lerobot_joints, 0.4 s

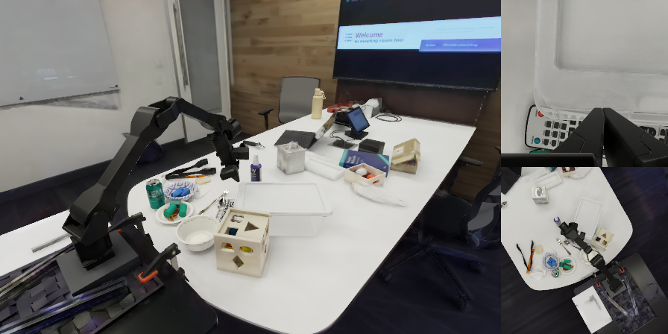R joints 11 141 110 -48 16 55, 512 56 164, 24 -23 -94, -71 -70 -2, 0. Camera -58 -579 638, 64 63 -45, 69 -72 -2
{"j1.pos": 11.3, "j2.pos": 140.9, "j3.pos": 110.5, "j4.pos": -47.7, "j5.pos": 15.7, "j6.pos": 55.3, "grip.pos": 0}

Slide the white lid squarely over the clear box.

{"j1.pos": 14.5, "j2.pos": 139.6, "j3.pos": 108.5, "j4.pos": -51.2, "j5.pos": 17.6, "j6.pos": 63.1, "grip.pos": 0}
